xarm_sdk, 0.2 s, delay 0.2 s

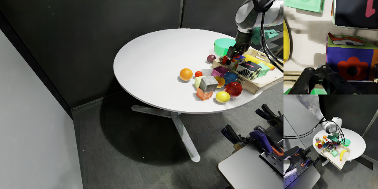R 563 -212 60, 0 0 -100, 1 100 0, 70. Camera 151 536 529, 65 -25 -71, -43 -90 -8
arm.set_servo_cartesian([562.6, -212.4, 60.5, -180.0, 0.3, 179.7])
arm.set_gripper_position(675)

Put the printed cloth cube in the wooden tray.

arm.set_servo_cartesian([562.6, -212.4, 60.5, -180.0, 0.2, 179.7])
arm.set_gripper_position(848)
